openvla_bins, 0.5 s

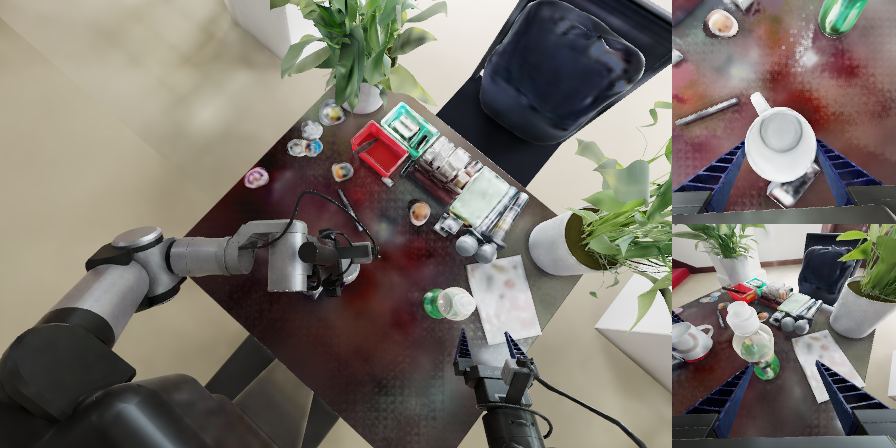R 319 234 722, 6 -73 68, 100 7 -1, 91. L 13 100 844, 39 16 91, 11 97 -22, 89. Camera 932, 0 -22 -97

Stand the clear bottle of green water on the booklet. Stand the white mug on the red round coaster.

105 138 118 128 126 117 255 128 129 134 128 128 128 187
